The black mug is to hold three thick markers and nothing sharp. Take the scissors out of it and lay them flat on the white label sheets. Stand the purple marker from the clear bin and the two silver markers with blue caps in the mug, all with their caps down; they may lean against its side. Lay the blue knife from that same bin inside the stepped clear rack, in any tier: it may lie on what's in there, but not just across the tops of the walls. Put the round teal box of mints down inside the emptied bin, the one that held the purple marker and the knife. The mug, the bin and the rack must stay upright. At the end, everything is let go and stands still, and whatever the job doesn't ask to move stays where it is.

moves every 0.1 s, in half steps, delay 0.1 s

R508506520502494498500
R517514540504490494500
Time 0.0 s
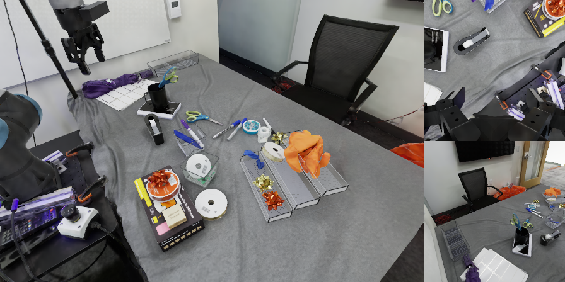C543 R406567407498600501489501401085

R532526581510478488500
R544538613514470484500
R555550649518460480500
R565560675520454476500
R570566693523448474500
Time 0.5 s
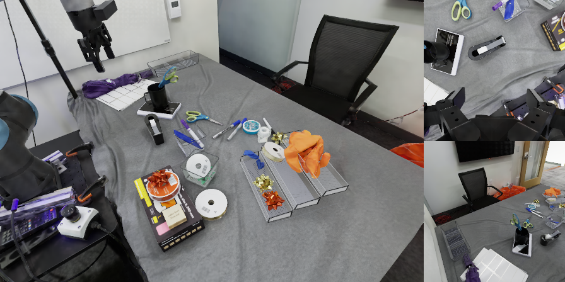C543 R413571422506600508504508400085

R572572705523446472500
R574574710523444472500
R572574711525444472500
R572572707523446472500
R570568703523446474500
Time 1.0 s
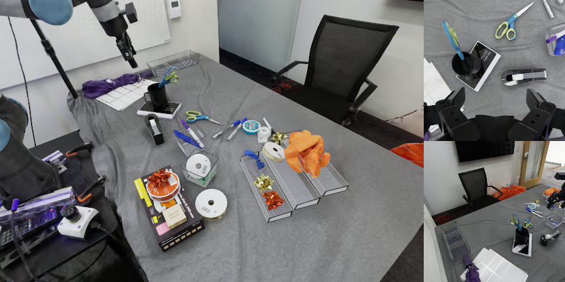C543 R425581452516596523533517407085

R562560679520452476500
R553552657518458480500
R541544627514466482500
R534536603512472486500
R523526570508482490500
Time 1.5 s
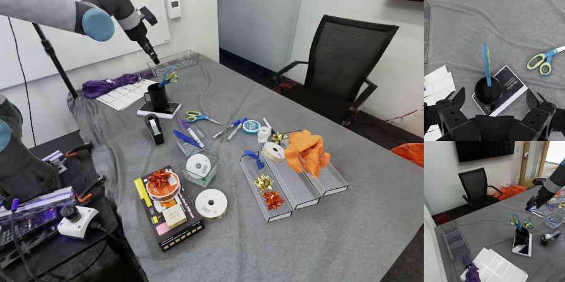C543 R433588476520591536554520418085

R513518546504488494500
R505512526502494498500
R502508514
R500504508
R498504504
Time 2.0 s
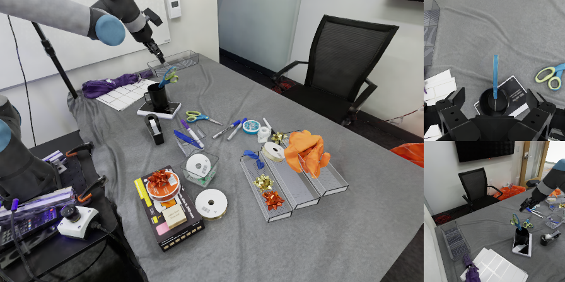C543 R435590482521590539558520421085

hold
hold
hold
hold
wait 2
R504512504500500500460
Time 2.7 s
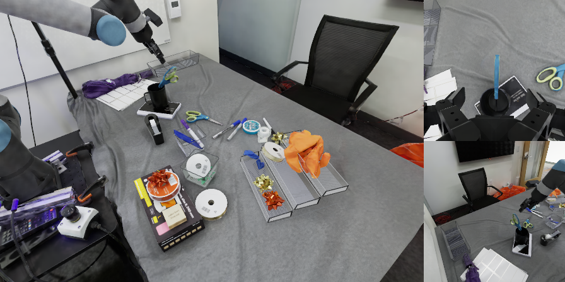C543 R435591482520590539559521422085

R508524510500500500460
R514548520500500500460
R517570530
R521582536500500500470
R521588538500500500484
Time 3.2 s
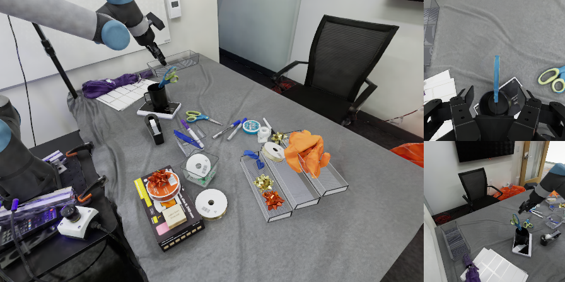C543 R437597485520590539559521422048

R521580534
R519570530
R516556524
R514546520
R510530514
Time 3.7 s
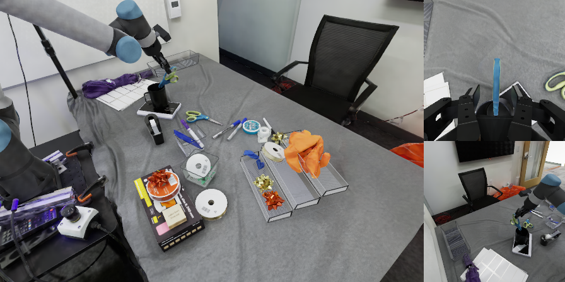C543 R439607489520590539559521422045

R508520508
R504510504
R504504502
hold
hold
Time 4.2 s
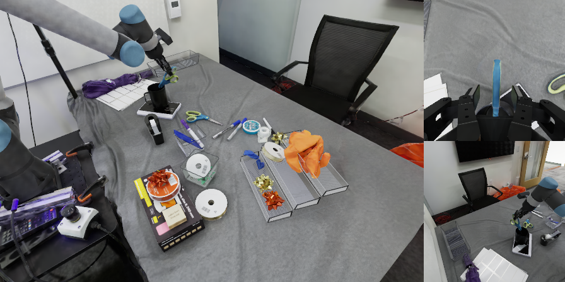C543 R440610491520590539559521422045

R502500500500500498460
R502500500500500498460
R502500500500500498460
hold
R498500500500500500464
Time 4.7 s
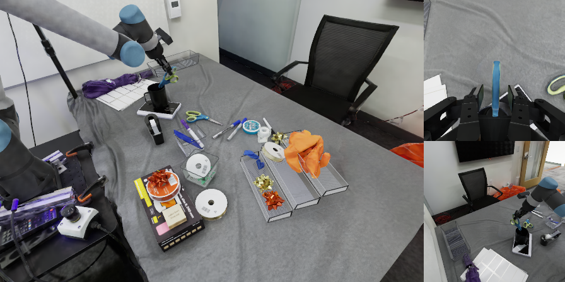C543 R440610491521590539559520422022

R498500500500500502478
R498502500500500502489
R498502500500500502489
R506486500500500502489
R514470502
R524434504
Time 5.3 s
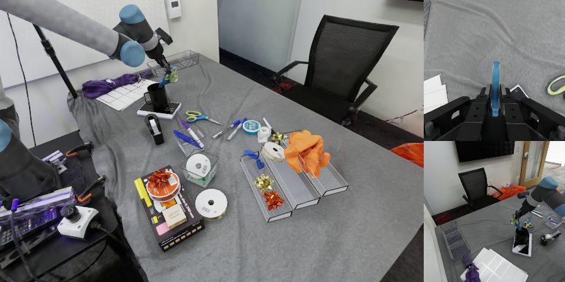C543 R440610491520590539559520422011

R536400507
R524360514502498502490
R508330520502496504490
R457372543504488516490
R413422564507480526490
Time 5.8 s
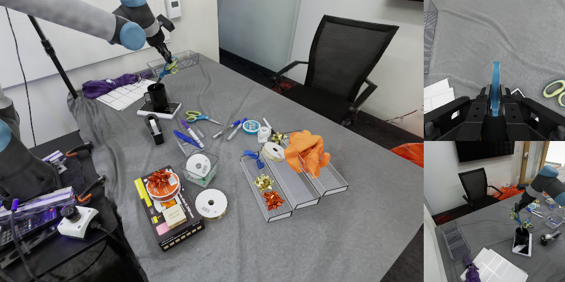C543 R443593493518590539559522422011

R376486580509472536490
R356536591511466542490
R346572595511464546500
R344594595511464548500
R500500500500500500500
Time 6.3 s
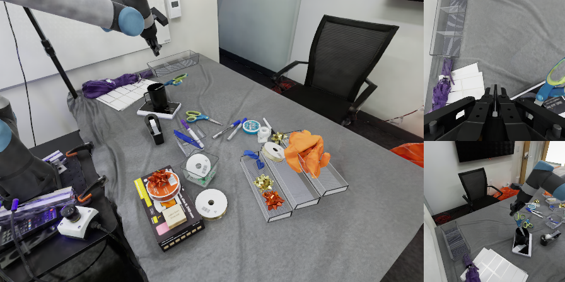C543 R426594504496590544564536432001

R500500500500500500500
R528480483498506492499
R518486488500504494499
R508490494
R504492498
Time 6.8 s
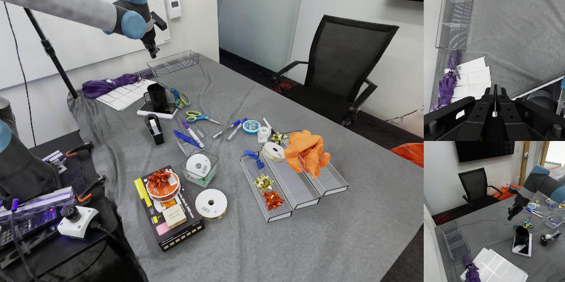C543 R423597506492590544565538434001

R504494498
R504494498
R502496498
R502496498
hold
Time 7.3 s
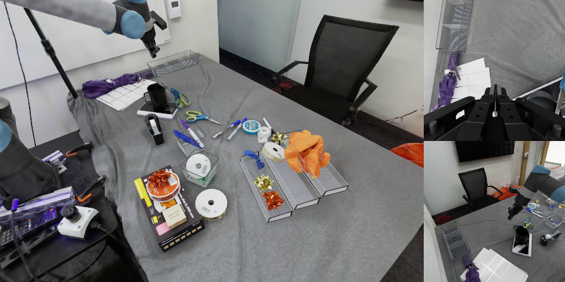C543 R423596506493589544565538434001

hold
hold
hold
hold
R506510498490500500540
R512520496480498500540
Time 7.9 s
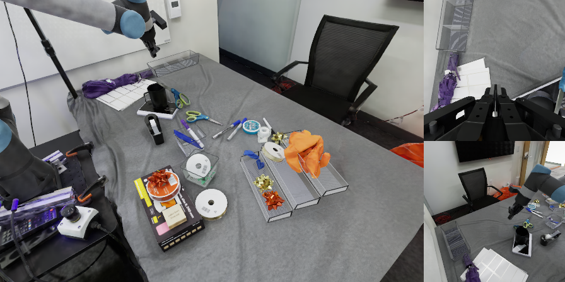C543 R423596505493589544565538434001

R526536493464498497540
R536552491450496497540
R548568487434494497532
R556580483420494494518
R562588481410492494500
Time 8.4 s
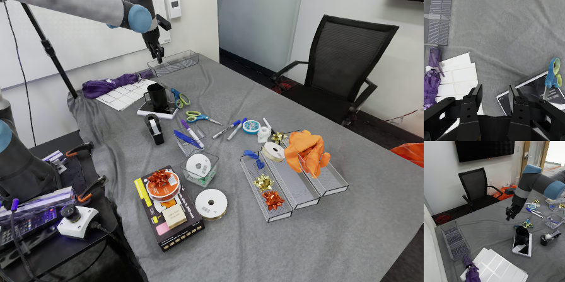C543 R429602503494597522566520427041

R566592479404492494500
R568592479402492494500
R570592479402492494500
R566590479404492492500
R564586481408492492500
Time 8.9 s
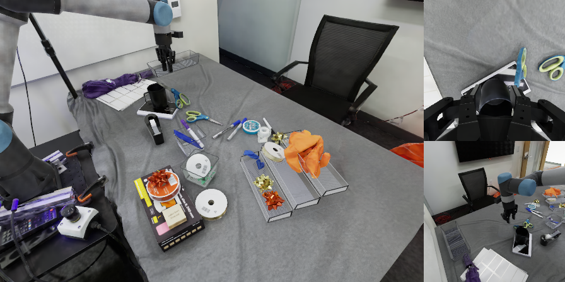C543 R438614500497597477568486428042

R554576485420492494500
R546564489432492495500
R536552491446494497500
R530544493456496497500
R520532496470496499500
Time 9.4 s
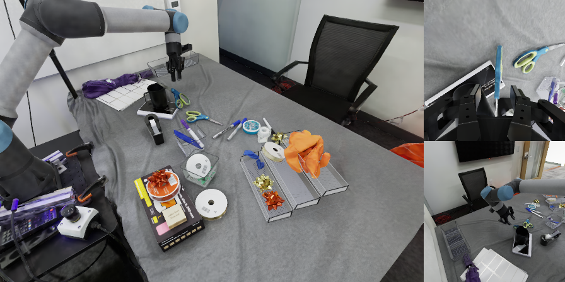C543 R447625498501581441569457442042

R512522498480498500500
R504516502488498500500
R500510502494498500500
R498508504
R498506504
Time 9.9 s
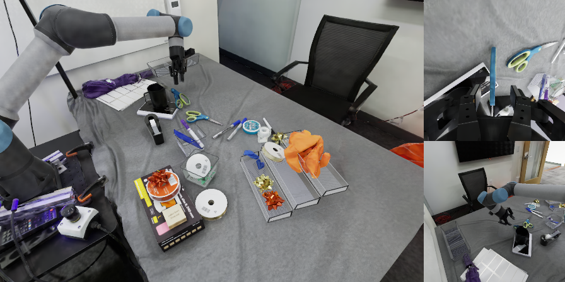C543 R449627497502574433569451447042

R496506504
R498504502
hold
hold
hold
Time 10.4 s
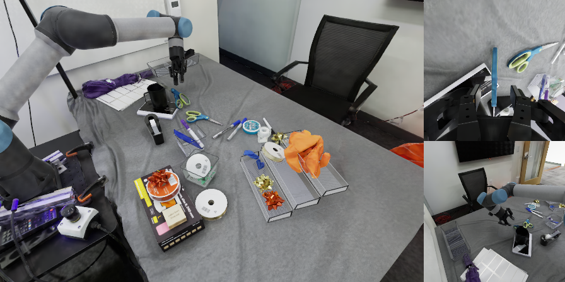C543 R449628497502574433570450448042

hold
R502512490
R504526480
R509548464500502500500
R513564452
R515566450
R517564452
R515552458
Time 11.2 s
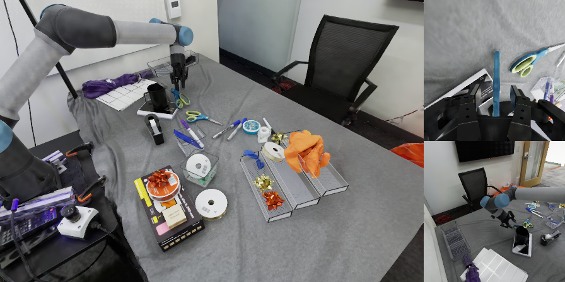C543 R449636493502574433569451448042

R515542466
R510526476
R508514484
R506504490
R506498492
